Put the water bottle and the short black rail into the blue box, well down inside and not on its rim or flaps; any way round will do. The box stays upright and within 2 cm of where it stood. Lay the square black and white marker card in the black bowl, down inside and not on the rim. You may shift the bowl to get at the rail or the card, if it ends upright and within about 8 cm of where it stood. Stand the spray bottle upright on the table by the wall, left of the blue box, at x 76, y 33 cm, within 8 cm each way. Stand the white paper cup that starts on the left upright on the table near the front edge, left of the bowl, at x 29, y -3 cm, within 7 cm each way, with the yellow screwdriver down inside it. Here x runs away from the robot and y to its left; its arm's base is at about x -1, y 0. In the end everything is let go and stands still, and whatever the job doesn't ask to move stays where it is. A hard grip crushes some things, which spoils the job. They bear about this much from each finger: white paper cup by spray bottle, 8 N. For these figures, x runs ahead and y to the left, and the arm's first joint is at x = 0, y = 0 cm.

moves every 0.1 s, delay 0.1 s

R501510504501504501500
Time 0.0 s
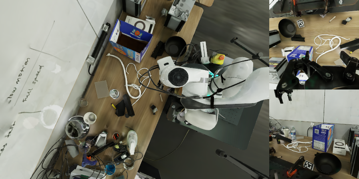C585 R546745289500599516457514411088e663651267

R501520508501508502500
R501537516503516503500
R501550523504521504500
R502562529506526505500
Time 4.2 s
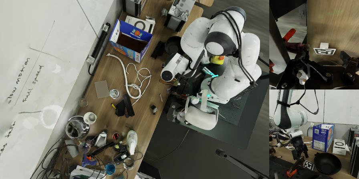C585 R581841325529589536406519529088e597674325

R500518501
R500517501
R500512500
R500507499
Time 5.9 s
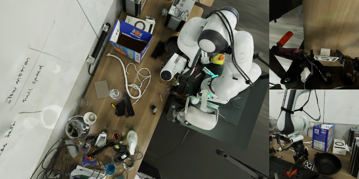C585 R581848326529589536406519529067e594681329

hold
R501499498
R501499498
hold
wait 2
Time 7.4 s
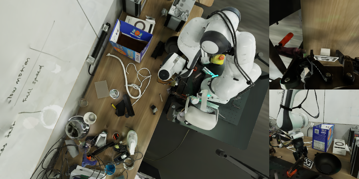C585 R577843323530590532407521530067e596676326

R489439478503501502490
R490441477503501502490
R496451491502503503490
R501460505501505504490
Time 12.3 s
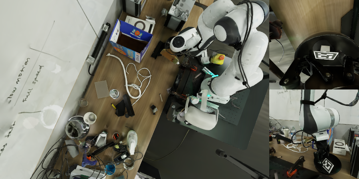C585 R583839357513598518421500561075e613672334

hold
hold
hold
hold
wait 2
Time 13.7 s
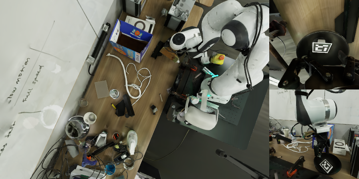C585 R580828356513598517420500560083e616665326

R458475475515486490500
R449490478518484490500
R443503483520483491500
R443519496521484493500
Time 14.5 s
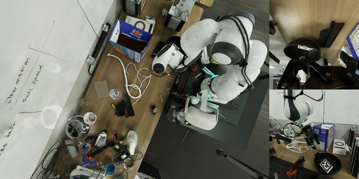C585 R557825346519583552405502532087e599666315

R480524511505497501500
R486516511503499502500
R488510510503499503500
R489507509503499503500
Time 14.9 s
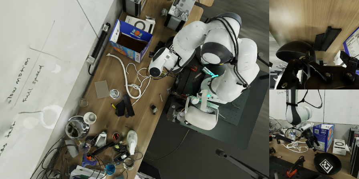C585 R554831347519581556404503529087e592672317

R490507507502499503500
R492507504
R494506502
R496504500
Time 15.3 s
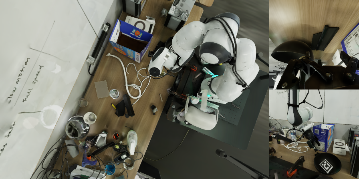C585 R552832349517580558404500528087e591673317

R498502499
hold
hold
hold
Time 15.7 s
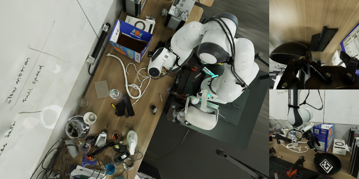C585 R551833349517580558404500528087e590674317

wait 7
R501498500
R501498500
R501498500
R501498500
R502498500
R502499500
R502499500
hold
hold
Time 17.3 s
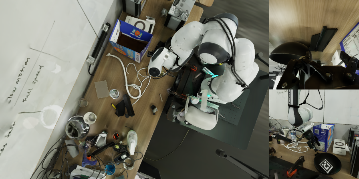C585 R551832349516580557404499528087e590674317

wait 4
R500511503
R501522507
R502534510
R502545512
R498546511
R496544510
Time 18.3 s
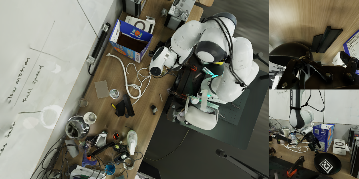C585 R553837351516580558404501526087e590678320

R495538509
R494533508
R493526505501503501500
R492519503501503501500
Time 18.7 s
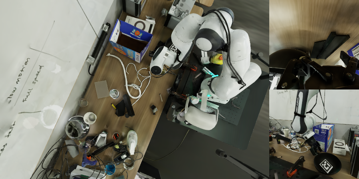C585 R554845354516581557403501526087e592686332

R490513500502502501500
R489508499
R490506499503501500460
R492506501503502500460
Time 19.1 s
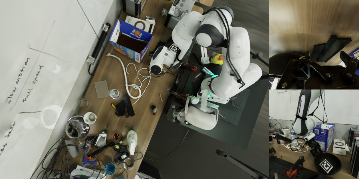C585 R554848354516581556403501526086e594690336

R494507500502502500460
R497507500501502501460
R499506499500501501460
R499506499499501501460e498504501
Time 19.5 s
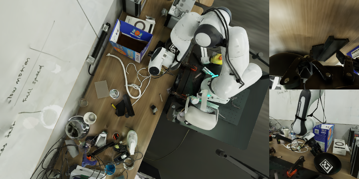C585 R552848354517579559404500527070e593691337

R499506499499501501460e497503500
R499506499
R499506499
R499506499e497503499
R499506499e497503499
R499506499
R499506499
R499506499
R499506499
R499506499e497503499
R499506499e497503499
R499506499
R499506499
R499501499
R499496499
R498494498498498501490
R497493497499496500490
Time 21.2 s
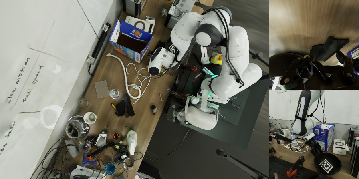C585 R552848354517579559404500527070e594691337

R496492496499494500490e510495504
R496492494499492500490e511495505
R497491493499489499490
R499490493499487498490
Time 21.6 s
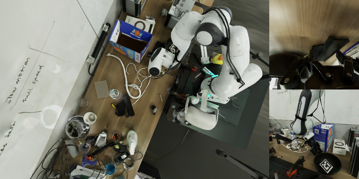C585 R549847353512580559403498523070e594691338

R498485491500484497490
R496480489500482498490e514482498
R498463490500485498490e521468492
R503448494500489498490
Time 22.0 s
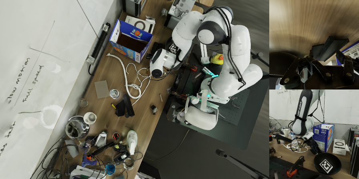C585 R546846350504580559401498510070e597690339

R510436498499493498490
R516431498498496497490
R523423492494499497490
R527416488492500497490
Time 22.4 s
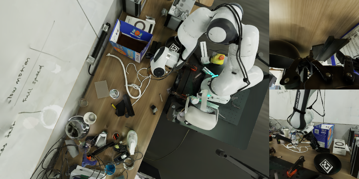C585 R544833349501582557400498505070e604680336

R531408486491501498490
R534402486491501499490
R535400488491502499490
R534399490492502499490
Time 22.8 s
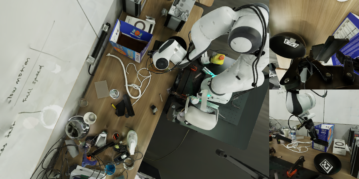C585 R546811344503590543400499509070e616662320

R525403495492503500490e534461328
R513402497489504502490e539476354
R491401501484506506490e538486395
R471400503478507510490e535491432
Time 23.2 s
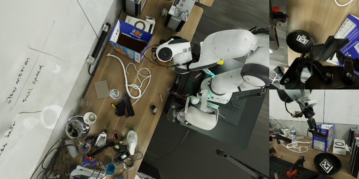C585 R552794342509594533401505514070e622649291

R451408505472509512490e521495477
R433420505468509513490
R419443509466509513490
R414467514466509511490
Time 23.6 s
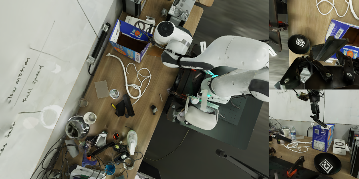C585 R541770344503599510403500524070e626648281

R410486517465509511490
R405494520464509511490
R410495521467509512490
R415493520470508511490
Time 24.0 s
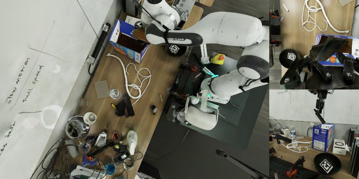C585 R518764347492598480406499534070e618653301

R432497516476506510490
R446502512481505508490
R464517506486503506490
R477529501489501505490
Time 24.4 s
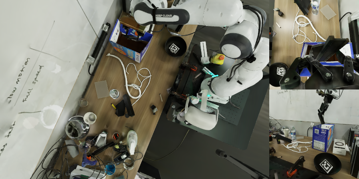C585 R501767353483590460409500541070e608664320

R485540498493500504490
R488546498496500504490
R488550501499501504490
R490552502500501503490
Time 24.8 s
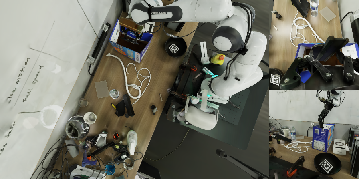C585 R498781352481586453409503541070e604672328

R494552505503500502490e481519506
R498551509506500500490e481518503
R499547512508500499490
R498542512510500499490
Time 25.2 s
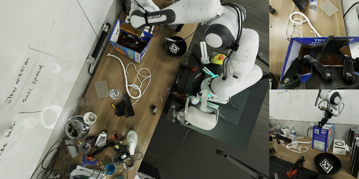C585 R498798353481586453409503541070e600679332

R498538511512499498490
R498535510513499497490
R498532506513500496490
R497529504513501496490
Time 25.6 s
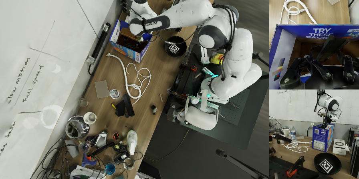C585 R498812355484590460408501540070e595685333

R497526504513501495490
R498523504514501495490
R498520504514501496490
R497518503513501496490
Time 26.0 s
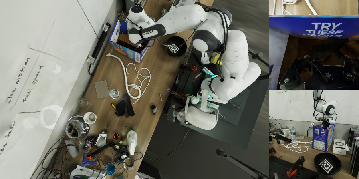C585 R498822354489594469408502540070e590688331

R497514501508502498490
R496512500504502501490
R497505503502502502490
R498500506502502502490
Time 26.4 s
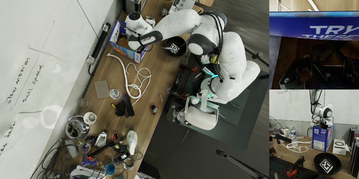C585 R497829353491596474408502540070e586691329

R497495506502501502514
R496492507502501502508
R495491506502501502508
R495491506
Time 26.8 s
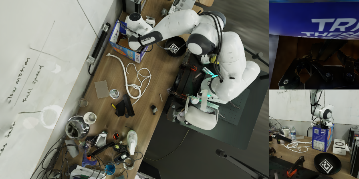C585 R498831353491596474408502540076e586692330

R497491505
R499492503
R500494501
R501496500
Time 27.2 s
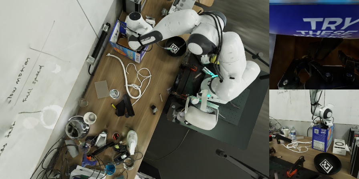C585 R496829354489596476409500541078e586691330

R502499498
R503500498
R503501497
R503501497
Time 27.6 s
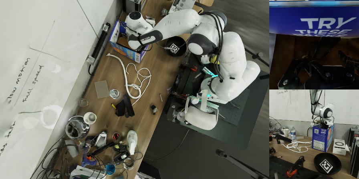C585 R496828355488596476409499542078e586691329

R503500497
R502500498
hold
hold
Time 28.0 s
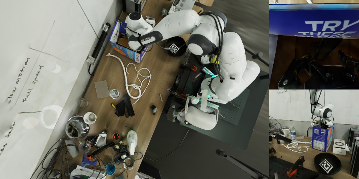C585 R497828354489596476409500541078e586690329

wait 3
R501489504
R502477507
R504460510
R507446511
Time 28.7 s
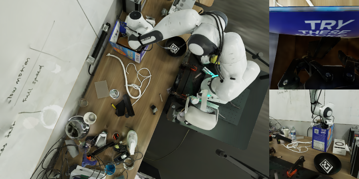C585 R496826355488597477409499541078e587688328

R509433509
R510425506
R509422501
R508422497
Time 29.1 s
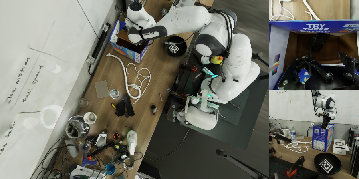C585 R497807360488597478409498541078e592679325

R506435489
R503449482498501498500
R498470467498502498488
R493485454498504498488
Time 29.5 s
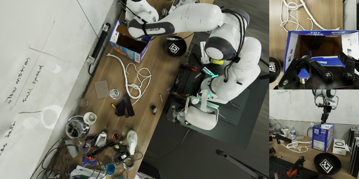C585 R497787358488597478409498540077e597670319

R487497437498506498490
R481501426499507498500
R477502420500508499500
R476501419500509500500
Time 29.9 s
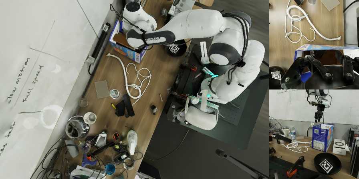C585 R493785340489596476410500543066e597666313

R476500419501509500500
R476500421501509500500
R476500422501509500500
R475500423501509500500
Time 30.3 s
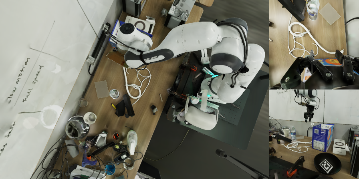C585 R486786314488596477413501549066e595665305

R474501424501509500500
R474501425501509500500e485504474
R474502429501509500500e483506475
R473503434502508500500
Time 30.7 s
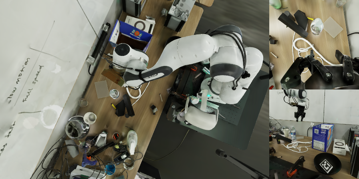C585 R480785289486596477416501555066e592664298

R475504448501507500500
R476504461501506501500
R478505481501505501500
R481506495501504501500
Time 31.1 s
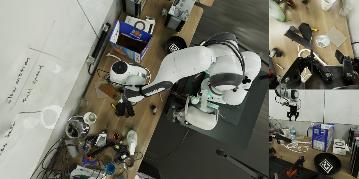C585 R477785271485596478419501559066e590664291

R483507502501503500500
R484506504
R484506503
R485505501
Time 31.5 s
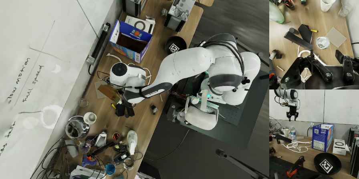C585 R476785270485596479420501560066e589665290

R487505500
R491504499
R495502498
R498499498
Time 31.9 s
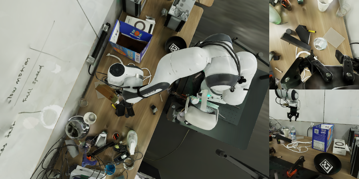C585 R472787271484597480421500561066e587667291

R501498499
R503497499
R504498499
R504498499
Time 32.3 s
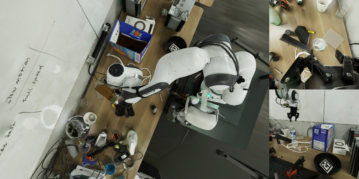C585 R471787270484597479421500561066e586668291

R504498500
R504498501
R504498501
R504498501
R503498501
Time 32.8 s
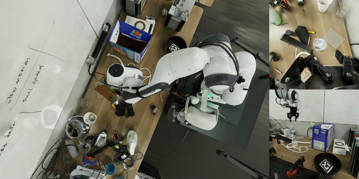C585 R472787270484597479421500561066e586668291

R503498501
R503498501
R502499501
R502500501
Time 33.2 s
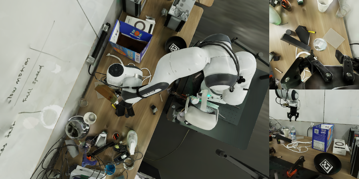C585 R472786270484597479421500561066e586668291

R502501500
R502501500
R502501499
hold
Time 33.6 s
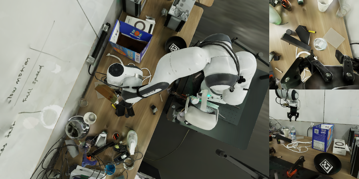C585 R472786270485597479421501561066e586667291

hold
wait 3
R496510499
R493521497
R489533495
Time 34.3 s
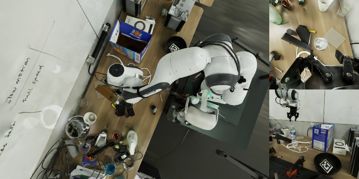C585 R473787270485597479421501561066e586668291

R485543493
R483545492
R482543492
R481535494
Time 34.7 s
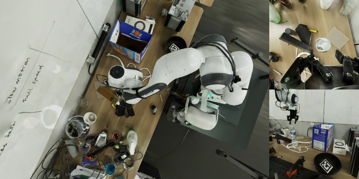C585 R473796268486597479421502561066e583671292

R481528496
R482519498
R483513500
R484509501
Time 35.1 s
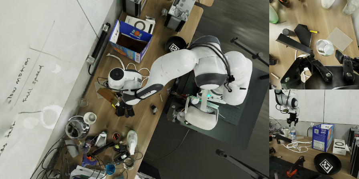C585 R472802267486597478421502561066e579675292

R485507501
R486507501502501502460
R486508501502501502460
R488508500501500501460
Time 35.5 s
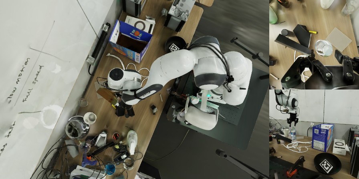C585 R471802267485597479421501561058e579675292

R492507500501500501460
R495504500500500500460
R498501501500500500466
R501500501500500500471
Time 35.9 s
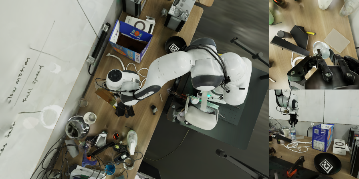C585 R468804267484597480421500561029e577677291

R502500500500500500471
R503500500500500499471
R503500500
R503500500
R503500500
R503500500
R503500500
R503500500
R503500500
R503500500
R503500500
R502500500
R502500500
R502500500
R502487501
R502475502
R503458513
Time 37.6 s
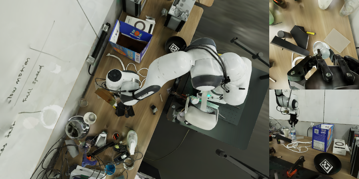C585 R469804267485597480421501561029e577677291

R501442524
R502432542
R505429555
R507430562498499503490
